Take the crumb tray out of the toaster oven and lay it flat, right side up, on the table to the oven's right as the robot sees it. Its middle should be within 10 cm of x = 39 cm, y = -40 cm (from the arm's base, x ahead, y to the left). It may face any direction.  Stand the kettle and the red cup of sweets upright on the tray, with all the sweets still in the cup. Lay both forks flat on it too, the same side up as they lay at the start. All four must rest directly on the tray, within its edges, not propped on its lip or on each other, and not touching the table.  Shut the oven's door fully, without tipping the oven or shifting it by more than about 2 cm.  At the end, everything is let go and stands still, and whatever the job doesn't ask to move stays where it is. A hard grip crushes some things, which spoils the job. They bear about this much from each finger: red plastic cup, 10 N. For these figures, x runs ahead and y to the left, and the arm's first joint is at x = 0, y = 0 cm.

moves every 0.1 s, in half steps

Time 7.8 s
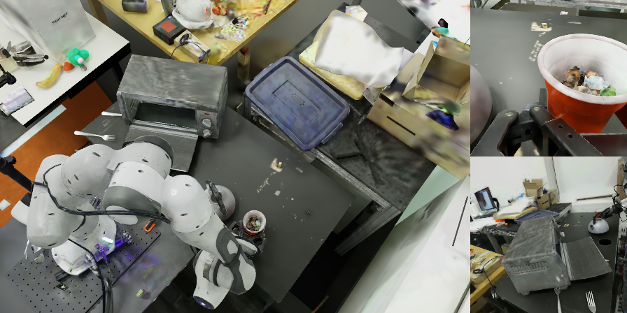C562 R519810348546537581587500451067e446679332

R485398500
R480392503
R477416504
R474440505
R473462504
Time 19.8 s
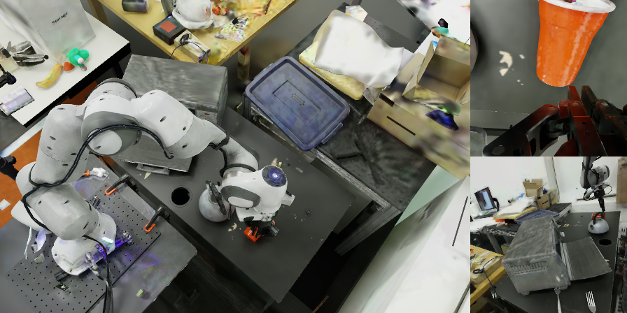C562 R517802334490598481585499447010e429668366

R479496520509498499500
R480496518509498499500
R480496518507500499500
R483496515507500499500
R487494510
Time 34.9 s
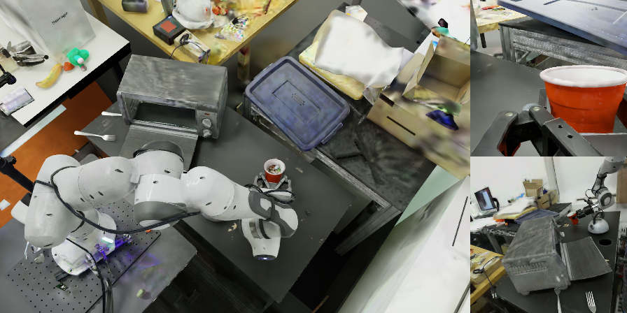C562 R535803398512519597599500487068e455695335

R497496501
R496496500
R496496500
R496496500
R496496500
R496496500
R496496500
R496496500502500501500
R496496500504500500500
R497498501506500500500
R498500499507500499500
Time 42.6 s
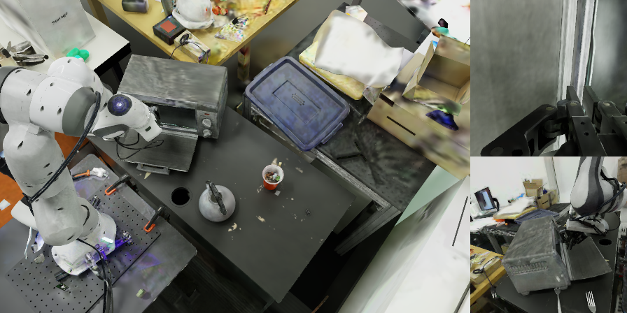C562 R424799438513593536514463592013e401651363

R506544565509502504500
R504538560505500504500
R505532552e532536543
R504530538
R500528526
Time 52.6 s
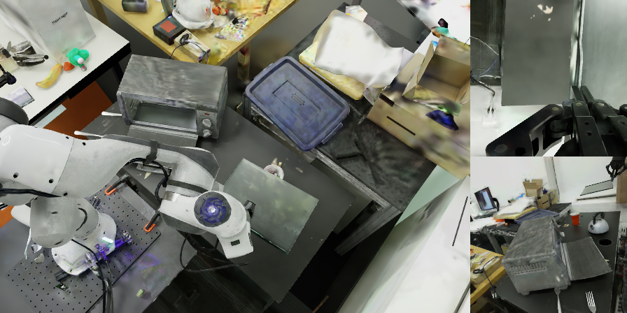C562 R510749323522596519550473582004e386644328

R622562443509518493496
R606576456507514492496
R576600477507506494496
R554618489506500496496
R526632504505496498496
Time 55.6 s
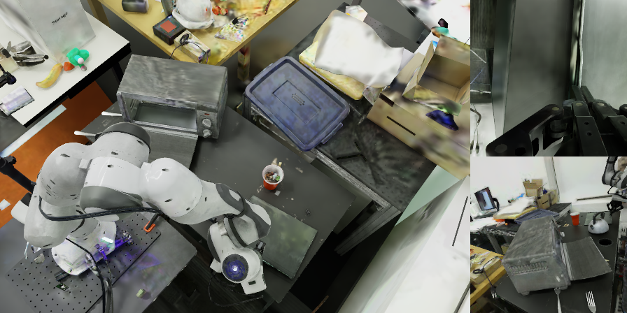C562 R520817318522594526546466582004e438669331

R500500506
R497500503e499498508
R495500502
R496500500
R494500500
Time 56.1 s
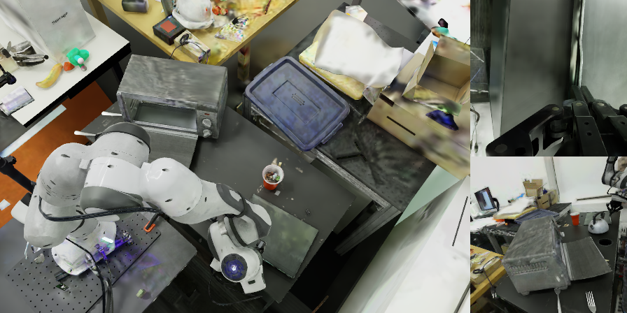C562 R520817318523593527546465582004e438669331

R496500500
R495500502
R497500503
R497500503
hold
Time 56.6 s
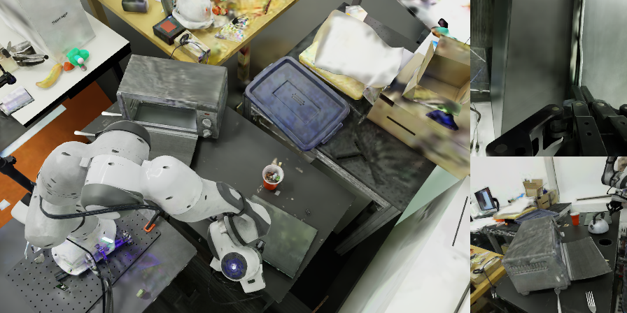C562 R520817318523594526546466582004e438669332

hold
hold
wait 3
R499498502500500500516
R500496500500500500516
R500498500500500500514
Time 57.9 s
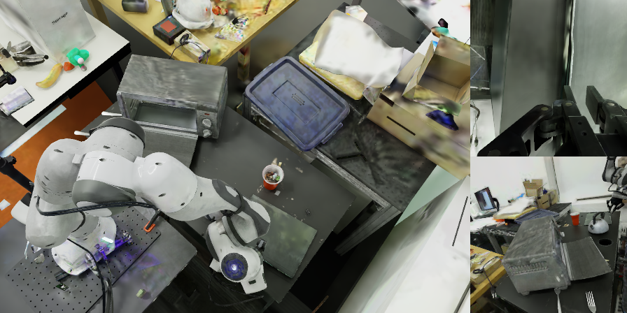C562 R520809318523594527544465583020e433664333

R417360568512486507500
R398358588516484509500
R386358597516482509500
R381360599516482509500
R379368598516482509514
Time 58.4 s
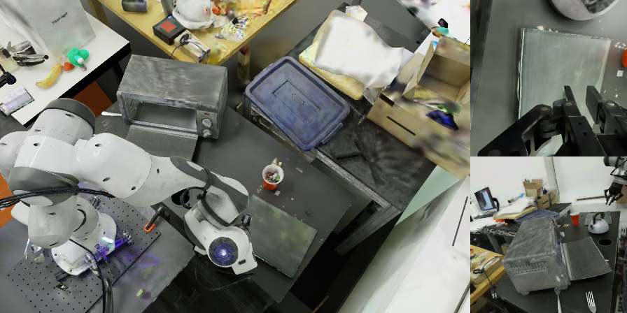C562 R505785334514591540536458583021e410650333

R379376598516482509514
R377396602516480509511
R376414606515478510500
R372442610515478510500
R370462614514476512500
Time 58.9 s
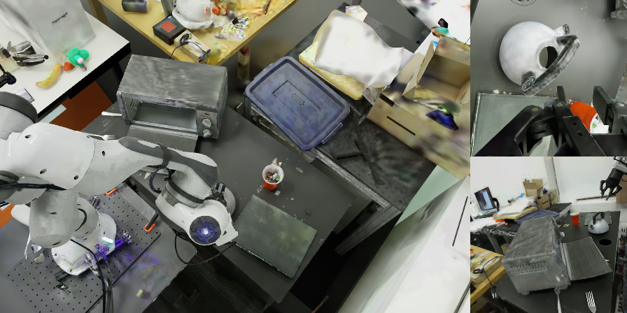C562 R483768356501584554526448581034e387643330

R370488614514476512500
R375506614514476512500
R386534607514480512500
R398556599513480510500
R412588585512482509500
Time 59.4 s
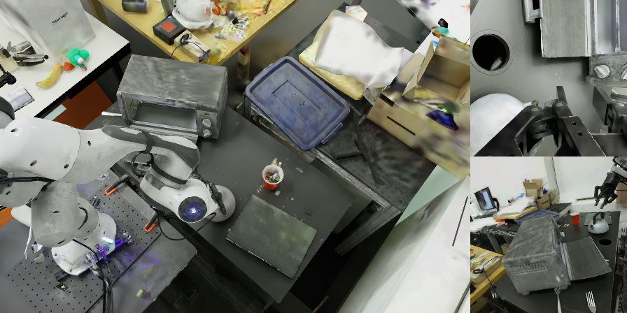C562 R459771378484576563518440578034e381643331

R425612575508482507500
R441638562504484506500
R450656555501486507500
R464646542500488506500
R475630531498490506500
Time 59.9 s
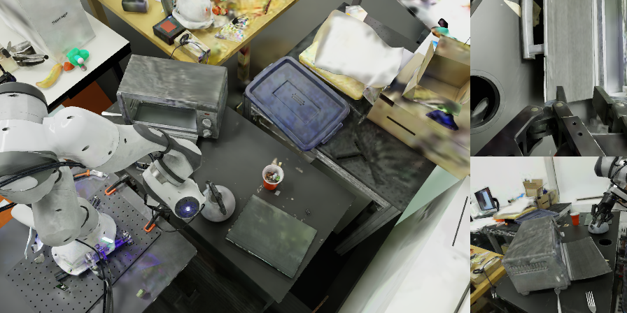C562 R446789390475570567514434574034e396645338

R497590518495492502500
R513556510494496500500
R522532504494498498500
R523518503
R519514501
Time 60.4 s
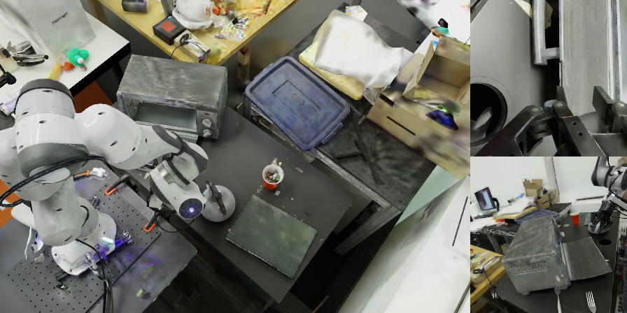C562 R444799393472569566513434574034e407649344

R515512500
R512512498
R507512499
R504508500
R503504499
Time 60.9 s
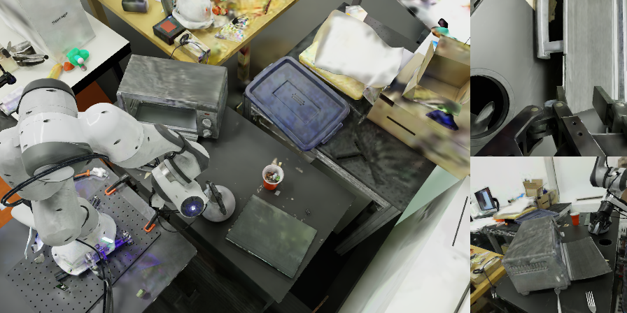C562 R445800393473571565512436576034e408649344

hold
hold
hold
hold
R494510510
R488524523
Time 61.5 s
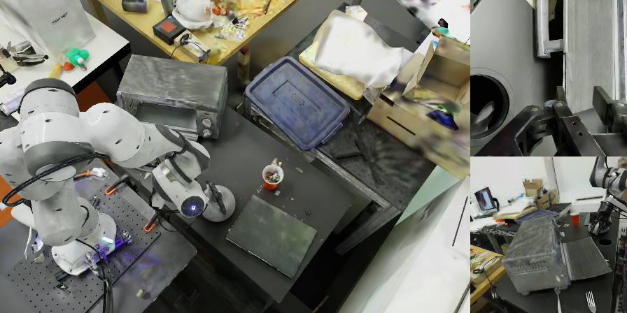C562 R445801394473571565513436576034e409650345

R482538534
R478550539
R481550538
R485546533
R490536524
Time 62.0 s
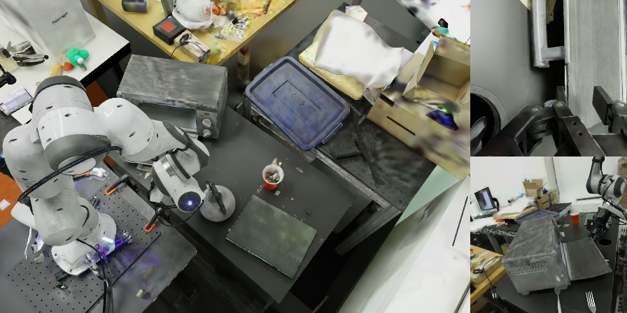C562 R442807400473571565514436575034e414653350

R493528519
R497520514
R496516509
R498510506
R499508504
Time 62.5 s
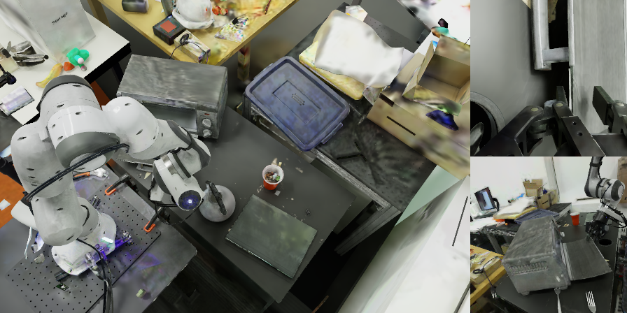C562 R441810402473571565514436575034e417655352

R499506504
R499504504
R499476508
R501448513
R503418520
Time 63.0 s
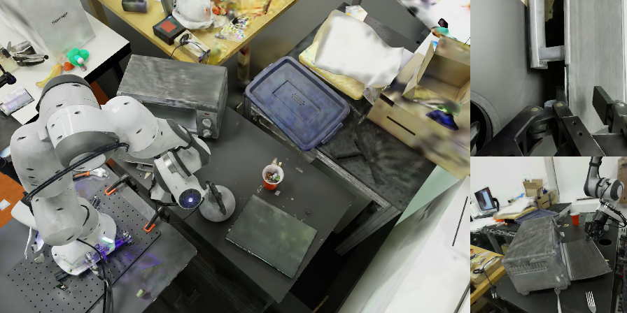C562 R442809403473571565513436575034e415654351

R501392524
R500376532488502497500
R496370537478506496500
R493374545466508493500
R490380548457510489500
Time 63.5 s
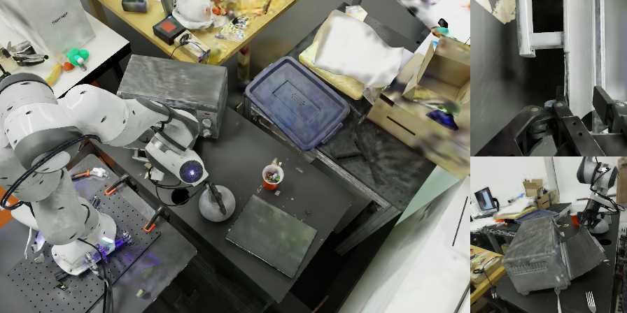C562 R446794410474577559514443581034e401647347

R491394555455510489488
R492406557453510488488
R498424564455510489491
R509436570457510489500
R515454577459508490500
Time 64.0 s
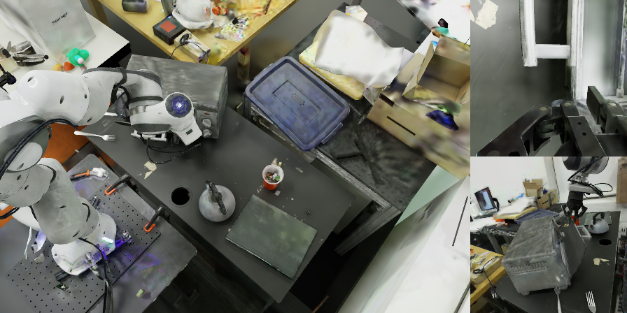C562 R445777423483592535514467593022e385643343

R519466581458508492500
R517482569463506496500
R517496559468506500500
R517506537473504502500
R515510521478504502500
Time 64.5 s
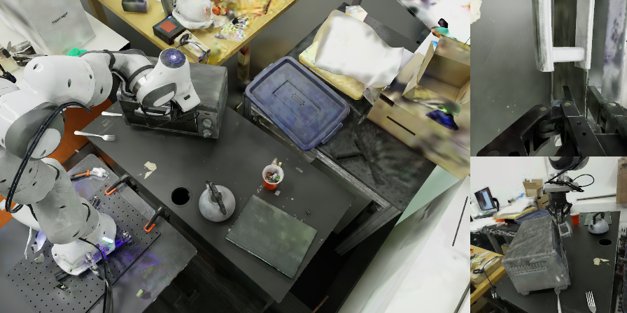C562 R448771439491598516515485598022e390645349

R512510507481502503500
R509510499484502502500
R506508490486500503500
R504508484488500502500
R502506479490500503500
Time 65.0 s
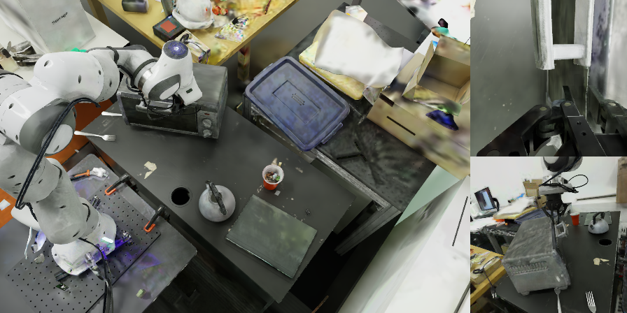C562 R449771443491599513516489598022e394646352

R501506477490500503500
R501506477490500503500
R501506475490500503500
R503506477490500503500
R503506482493500501500
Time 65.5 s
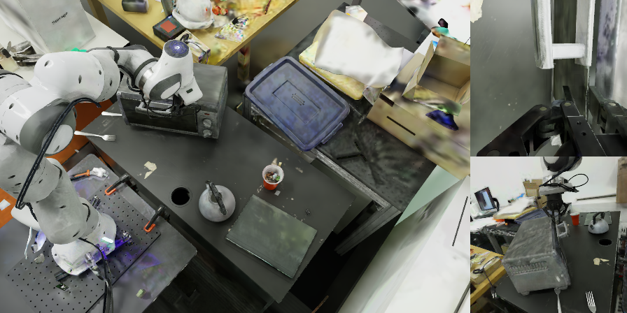C562 R449772441490599510516492598022e394646352

R502504490
R501502496
hold
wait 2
R499472502
R499446502
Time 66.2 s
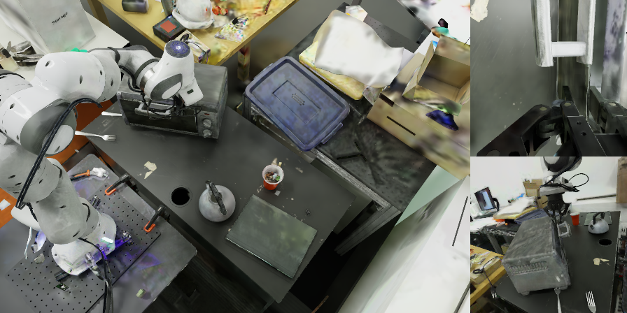C562 R449772440489599508516494599022e394646352

R491422505
R482404508
R434412530500502494500
R390424555500502489500
R351440576501500487500
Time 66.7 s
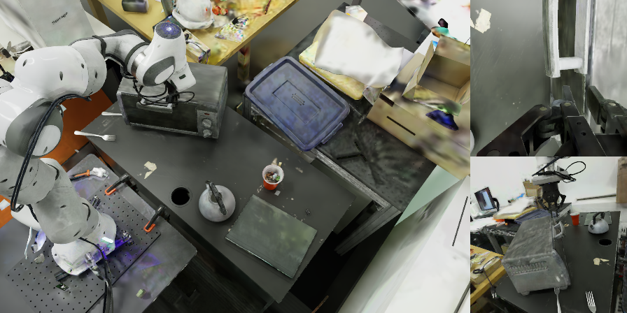C562 R444760443490599507517495598022e389645350

R338450582500498485500
R341454579500498485512
R349456575499500487512
R353454577499500487509
R356454580499500487500
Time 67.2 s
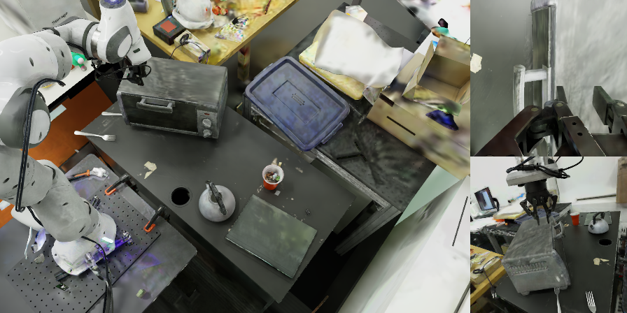C562 R411752460500600504515496599034e380644350

R354456584498500488500
R352460590499500491500
R346474578497502490500
R341484564494504489500
R357518534491506490500
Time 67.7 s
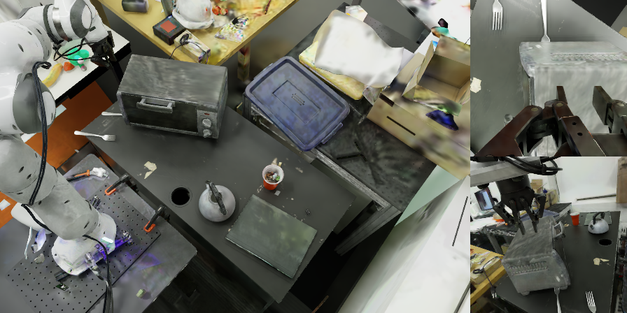C562 R384746472511599501516497599034e380646355

R374546508490506492500
R427586488494506500500
R471614476497506507500
R498632471499504508500
R509642471502502505500
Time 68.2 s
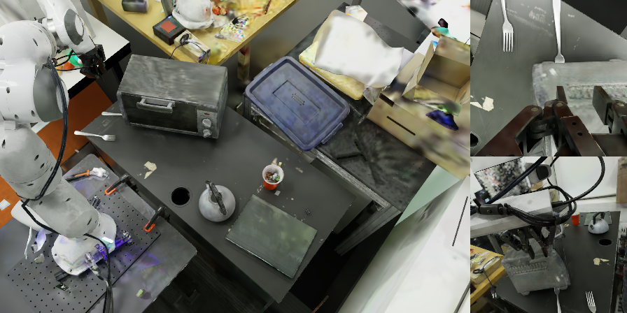C562 R375763468514599494521503598034e384648364

R500642478501498496500
R484642485503494488500
R465640497502488479500
R450640506501484475500
R446622511501484477500
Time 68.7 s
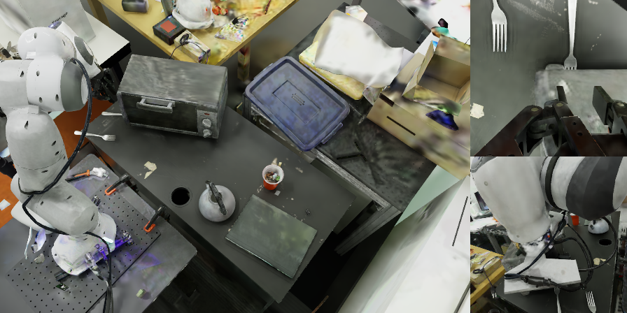C562 R377787464527596493517502598034e389654375

R448602518501486481500
R460560520502492490500
R473528519501496496500
R481504516
R484494513
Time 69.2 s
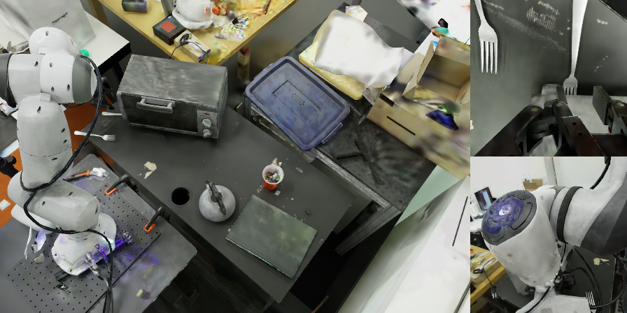C562 R373800465536593494513501599034e389662386

R484492509
R481494505
R481496503
R485496500
R492498499
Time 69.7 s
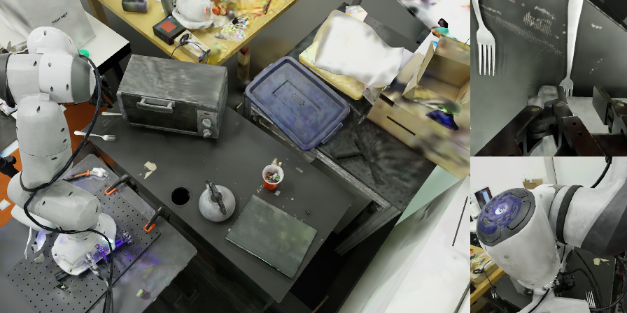C562 R371799466537593496512500599034e388662386

R496498499
hold
hold
hold
hold
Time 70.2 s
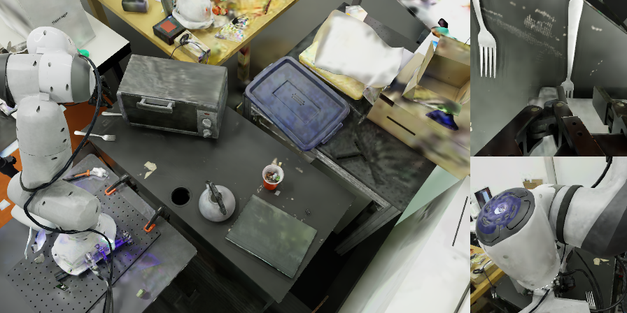C562 R371800466536593496512500599034e388662386

hold
hold
hold
hold
hold
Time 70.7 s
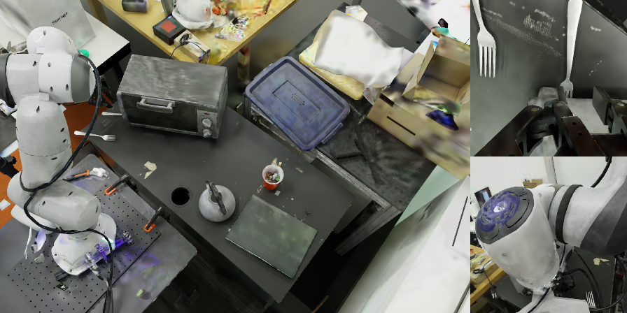C562 R371799466535593496512500599034e388662386

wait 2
R501502496
R501502496
R506524496
R512548498
R515572500
R515588506
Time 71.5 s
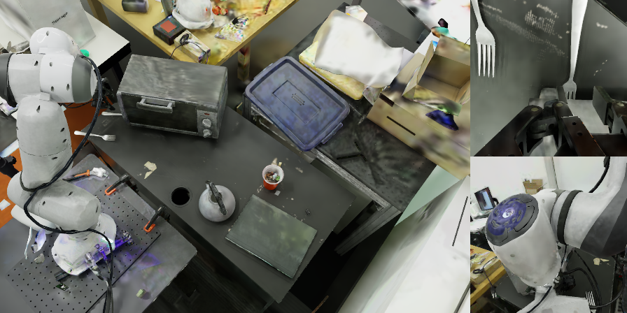C562 R373803465535594495512501599034e389663387

R508592507
R503590510
R499574514
R497562518
R496548520
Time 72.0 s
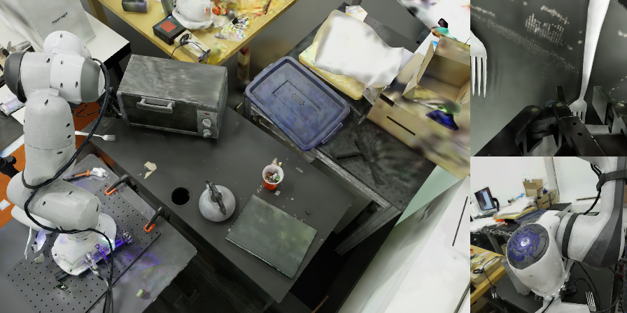C562 R376815464534594494511502599034e390668393

R494540519
R494534519
R493530519
R493526519
R493524519
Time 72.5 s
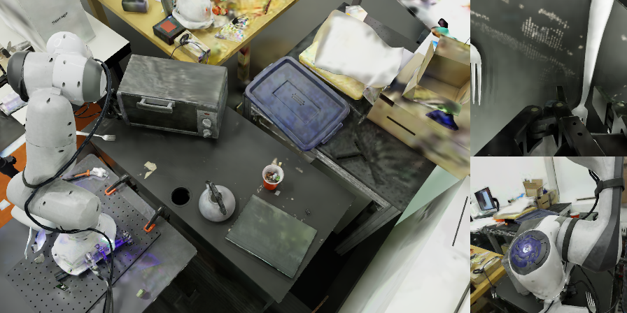C562 R376818464534594494511502599034e391670394

R493522519
R493520517
R493520517503502497466
R493520517503502497466
R492518514503500497470
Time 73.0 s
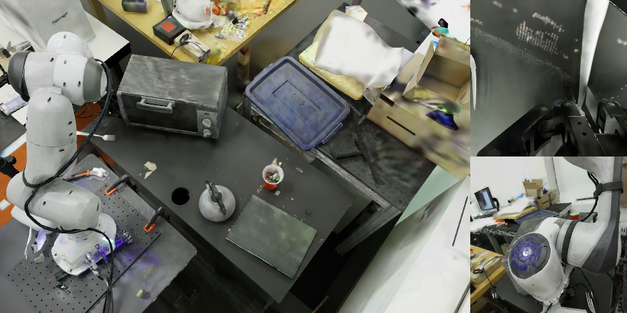C562 R376818465535594495512501599020e390671395

R496514509501500498480e487510512
R497512501500500500490
R498514495
R497514490
R498512488
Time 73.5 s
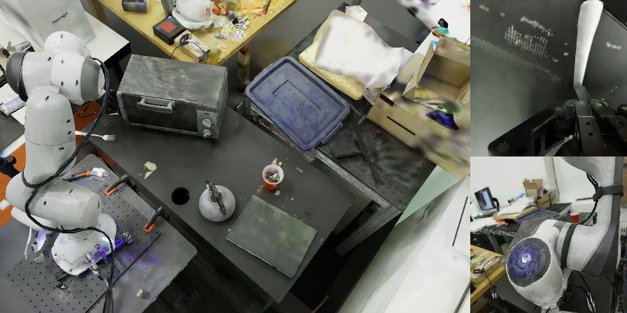C562 R375819467537593497511499599000e388672396

R484510491
R471508493
R454508497
R441508498
R434508499497504503500
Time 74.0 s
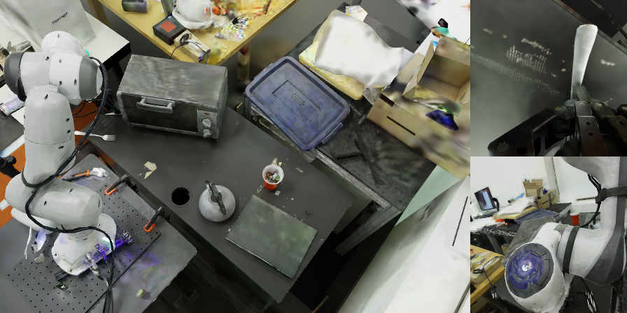C562 R371819468536593498510498599000e387672397

R431506500495504502500
R436492498495504502500
R442478499493504501500
R458444496494504500500e476474480
R472412495496504500500e479454461
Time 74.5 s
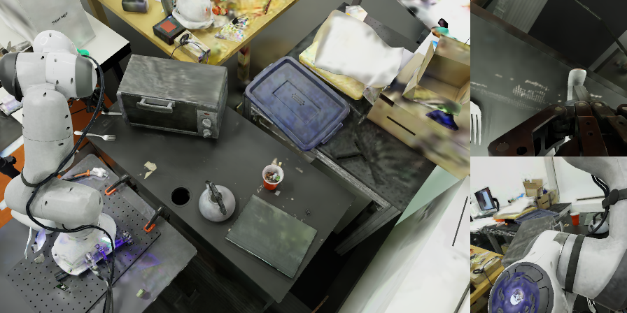C562 R359819470535594498511498599000e382674399

R481396493
R491386490
R500410485
R506438479494498498500
R509464473492498499500
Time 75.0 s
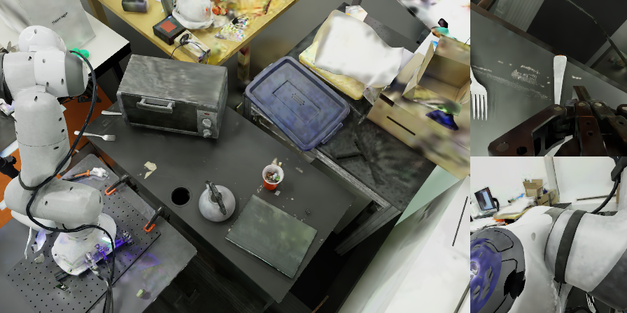C562 R355805473535594499513497599000e380668394

R510480470492498499500
R508482469492498499500
R507482471494498500500
R507480477
R506482485
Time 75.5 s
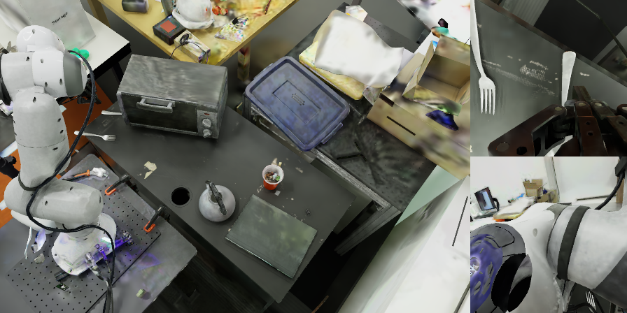C562 R356804470536593496512499599000e379667392

R506486491
R504494495
hold
R499504502
R499506504
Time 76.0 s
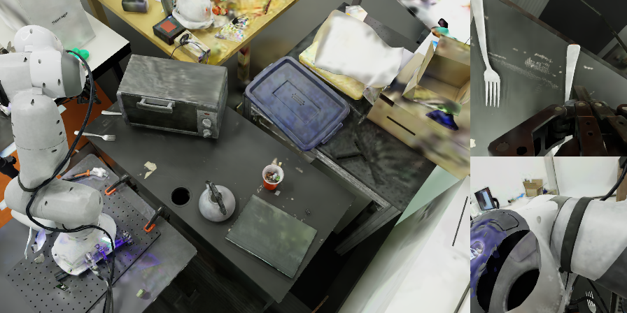C562 R357802468536593496512500599000e380665390

R496504505
R496504505
R496504505
R498504506
R498504506
R498504506
R498504506
R521516502499502502534
R543526500499502502534
R565538498499502502531
R581548496500502500521
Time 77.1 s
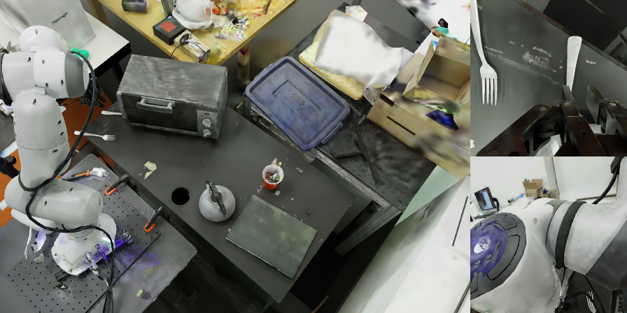C562 R362805468535593494514501599027e382666391

R578552493503500499512
R569554493
R548556493
R530556495
R516552498
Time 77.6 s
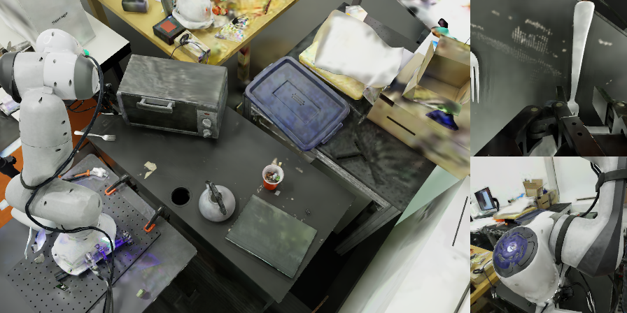C562 R373814467535594494514501599034e386669394

R509548499
R506538502
R504530506
R503522508
R504518510
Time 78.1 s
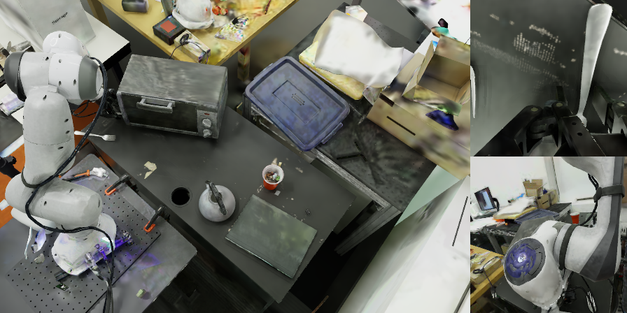C562 R374820466534594493513502599034e387672396

R504512512
R504510512
R502508512
R502506512
R502506512
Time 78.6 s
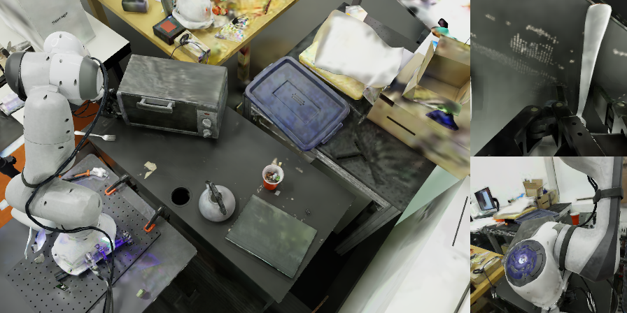C562 R374821466534594494513501599034e387672397

R501506509
R500504506
R499504502
hold
hold
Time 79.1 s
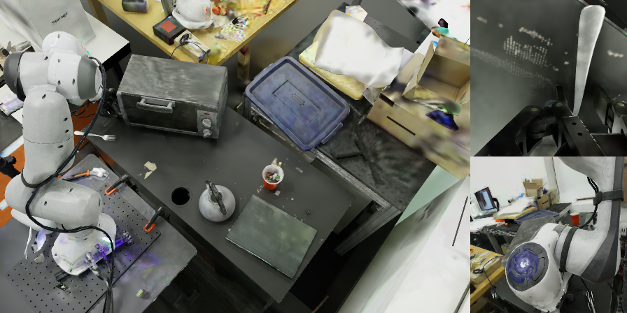C562 R374821467536593496513499599034e386673397

R501504498
R501504498
R501504498
hold
R501504498
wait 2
R501504498497502501466
R501504498497502501466
R501506498497502501469
R499508497497502501479
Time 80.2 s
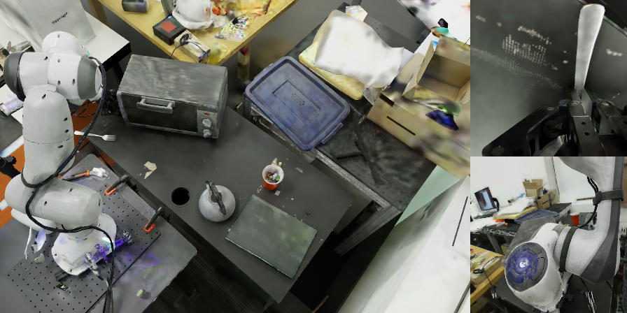C562 R375821468536593496513499599010e386673397

R498502495499502502489
R498496495499502502492
R498496495499502502492
R498496495497500501492
R498496495
R498496495
R498496495
R498496495
R498496495
R498496495
R498496495
R498496495
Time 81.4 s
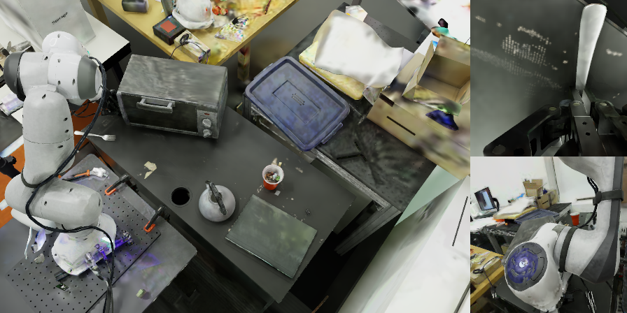C562 R375821468536593496514499599008e386673397

R498496495
R498496495
R498496495
R500496496
R501496498
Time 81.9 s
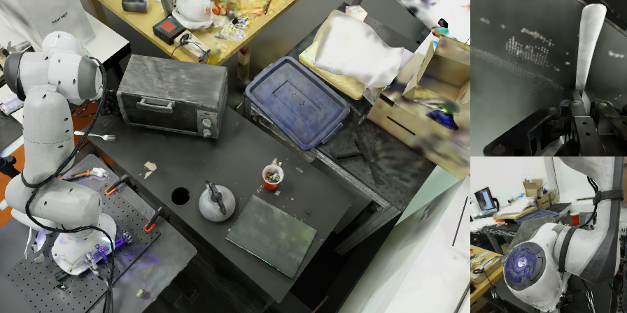C562 R374821467535593495514501599008e386673397

R503496499
R503496499
R503496499
R495490502
R485486505
R467486508
R452488513
R441488517
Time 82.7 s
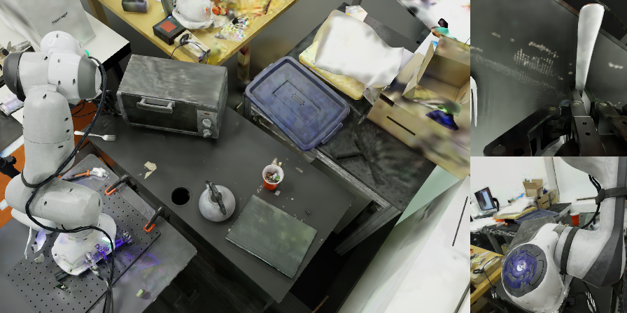C562 R369820466534594494513502599008e385673397

R434492521
R433488523
R437484524503504497492
R452452524503506497492e461484489
R464420525505506498492e467466470
